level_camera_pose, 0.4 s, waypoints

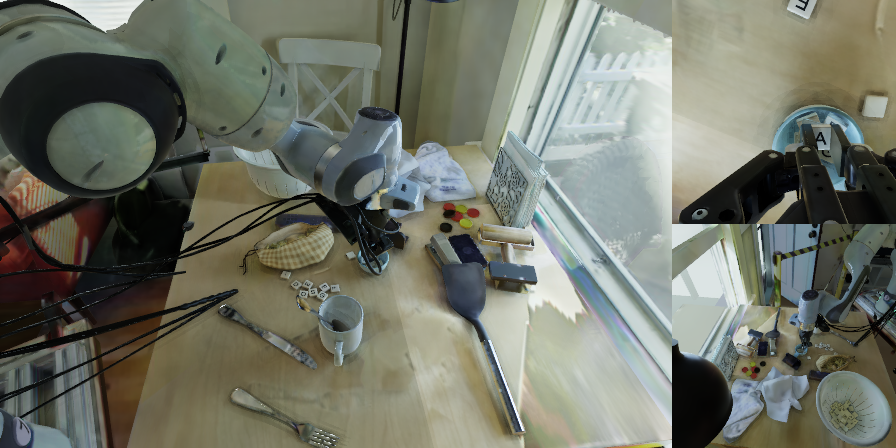R 61 643 586, -1 100 0, -51 0 86, 17. Camera 694, -1 68 73, 100 2 0
R515661396499600500449500586017

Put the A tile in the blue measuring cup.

R515661396499600500449500586027
